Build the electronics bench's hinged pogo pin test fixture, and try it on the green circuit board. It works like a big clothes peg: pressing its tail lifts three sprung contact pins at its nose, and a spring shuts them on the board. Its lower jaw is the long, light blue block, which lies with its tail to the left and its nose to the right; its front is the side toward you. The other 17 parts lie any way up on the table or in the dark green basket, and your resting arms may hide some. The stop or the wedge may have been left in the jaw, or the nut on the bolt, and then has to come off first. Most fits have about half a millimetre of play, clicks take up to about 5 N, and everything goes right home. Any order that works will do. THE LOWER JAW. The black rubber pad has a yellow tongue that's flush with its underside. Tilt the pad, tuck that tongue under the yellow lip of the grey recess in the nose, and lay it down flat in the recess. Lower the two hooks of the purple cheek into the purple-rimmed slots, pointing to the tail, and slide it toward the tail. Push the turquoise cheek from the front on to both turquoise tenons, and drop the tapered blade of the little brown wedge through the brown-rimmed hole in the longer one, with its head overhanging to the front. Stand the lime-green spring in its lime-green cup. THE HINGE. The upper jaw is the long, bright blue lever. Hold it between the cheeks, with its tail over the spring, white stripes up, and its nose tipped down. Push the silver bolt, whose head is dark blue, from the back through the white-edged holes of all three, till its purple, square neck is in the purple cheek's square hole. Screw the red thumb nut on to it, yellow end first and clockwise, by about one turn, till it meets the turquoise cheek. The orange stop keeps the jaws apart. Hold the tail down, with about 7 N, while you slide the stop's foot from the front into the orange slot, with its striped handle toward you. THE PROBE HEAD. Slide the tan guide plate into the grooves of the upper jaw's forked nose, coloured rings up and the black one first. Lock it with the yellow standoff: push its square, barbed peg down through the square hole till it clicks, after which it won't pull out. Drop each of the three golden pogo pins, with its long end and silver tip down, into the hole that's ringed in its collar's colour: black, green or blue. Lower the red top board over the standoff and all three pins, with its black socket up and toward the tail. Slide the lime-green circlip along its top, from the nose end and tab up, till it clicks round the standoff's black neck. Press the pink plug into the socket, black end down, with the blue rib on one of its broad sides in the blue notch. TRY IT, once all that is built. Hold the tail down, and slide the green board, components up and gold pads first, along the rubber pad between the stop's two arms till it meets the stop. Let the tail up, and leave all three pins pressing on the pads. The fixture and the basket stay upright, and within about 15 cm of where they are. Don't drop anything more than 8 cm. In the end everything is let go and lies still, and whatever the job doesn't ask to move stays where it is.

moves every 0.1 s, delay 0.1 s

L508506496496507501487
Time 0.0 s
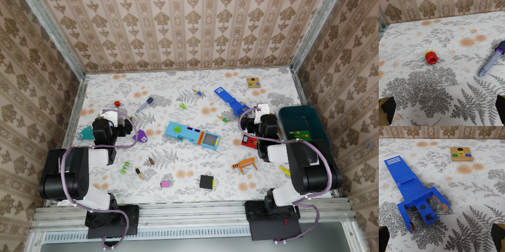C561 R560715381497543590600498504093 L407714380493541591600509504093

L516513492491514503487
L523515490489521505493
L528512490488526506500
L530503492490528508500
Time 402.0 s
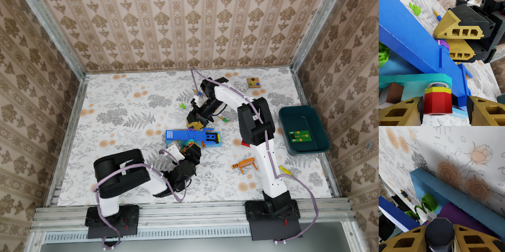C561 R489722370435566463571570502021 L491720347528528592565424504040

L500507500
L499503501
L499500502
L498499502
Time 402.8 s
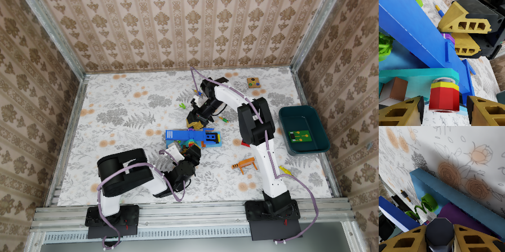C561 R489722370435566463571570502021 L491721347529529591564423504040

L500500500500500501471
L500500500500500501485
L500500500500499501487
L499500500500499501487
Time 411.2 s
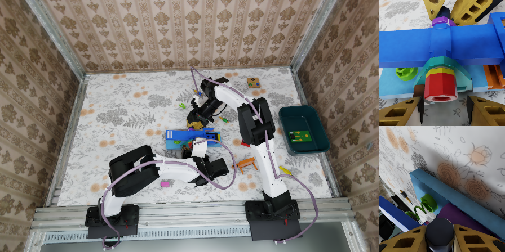C561 R489722370435566463571570502021 L490724346484552584598517508040

L512485504505501477500
L512484504505501477500
L511484504505501476500
L511484504505501476500
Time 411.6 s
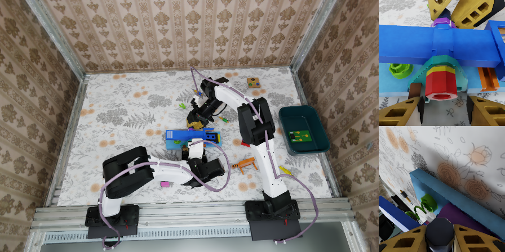C561 R489722370435566463571570502021 L490724346491551585600505508040

L511483505505501475500
L511483506505501475500
L511482506505501475500
L511481507505500474500
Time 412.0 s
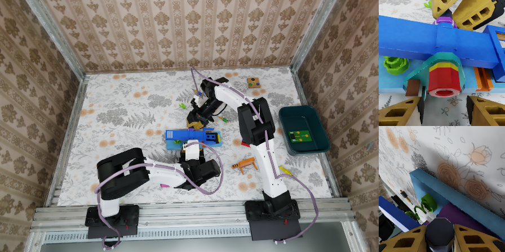C561 R489722370435566463571570502021 L491724345499550587599490507040

L511480507505500474500
L510479507505500474500
L510479507505500474500
L509479508505500473500
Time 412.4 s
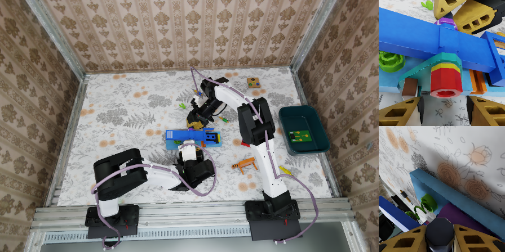C561 R489722370435566463571570502021 L491724345505547588597477507040

L510478508505500473500
L507480507505499475500
L506480506505499476500
L506481506505500476500
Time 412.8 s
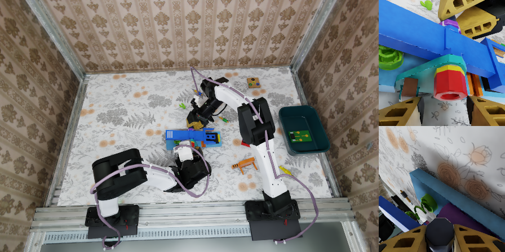C561 R489722370435566463571570502021 L490725346511544589593464507040

L506482507504500476500
L505483508504500479500
L504485508503500482500
L503487507503500485500
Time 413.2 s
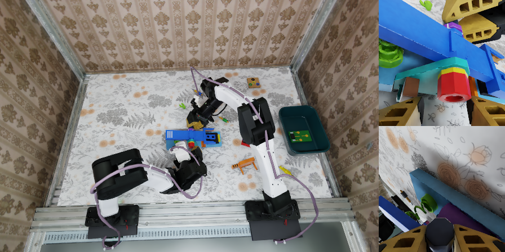C561 R489722370435566463571570502021 L490724347515541590588453507040

L502487507503499488500
L502488506503499490500
L502489505502500491500
L502489505502500492500
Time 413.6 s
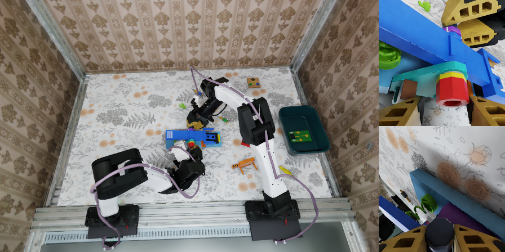C561 R489722370435566463571570502021 L490724347517540590586449507040

L502490505502500492500
L502490504502500493500
L502491503502500494500
L501492502502500496500
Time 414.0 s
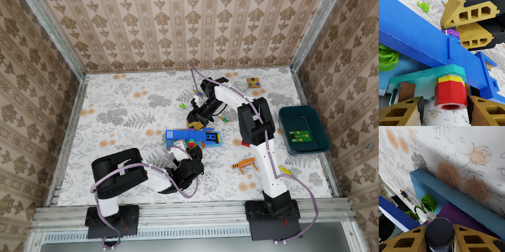C561 R489722370435566463571570502021 L490723348518539590584446506040

L501493501
L502495501
L502496500
L502497499
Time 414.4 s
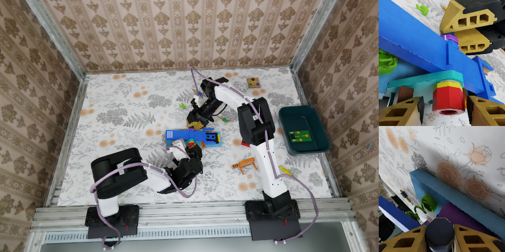C561 R489722370435566463571570502021 L490722349519537591582444506040

L502498499
L501499499
hold
hold
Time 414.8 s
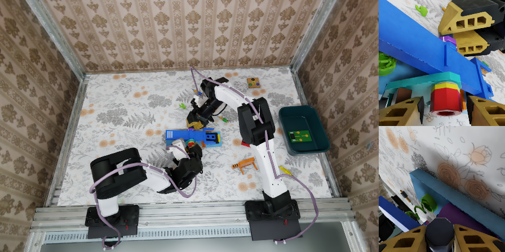C561 R489722370435566463571570502021 L490721349519537591582443506040

L505495500501501493500
L508490501502501484500
L507491500502501481500
L505494500501501481500
L503499500500501484500
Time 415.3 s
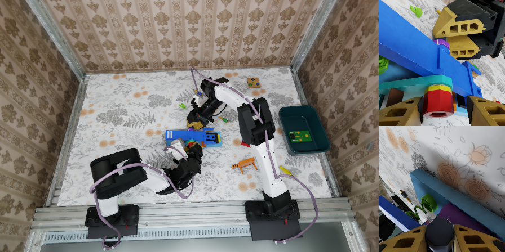C561 R489722370435566463571570502021 L491719348524532592575434504040

L503502501499501485500
L504503501499501485500
L504504501500501484500
L504508500499501487500
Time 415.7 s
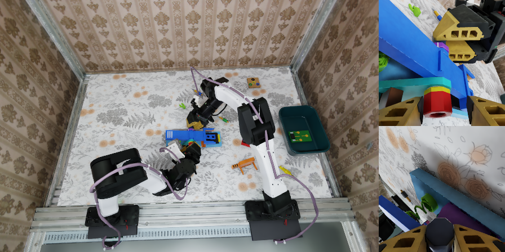C561 R489722370435566463571570502021 L491718348527528592566425504040

L503510500499501489500
L502511500498501492500
L502511500498501494500
L502511500498501497500
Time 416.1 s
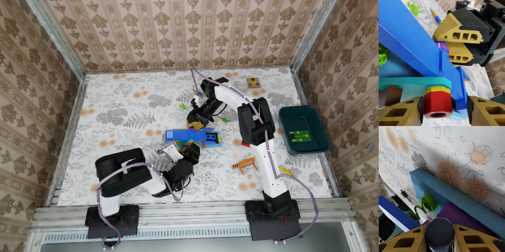C561 R489722370435566463571570502021 L490718348529525592560420503040

L502511500
L502511500
L502511500
L502511500
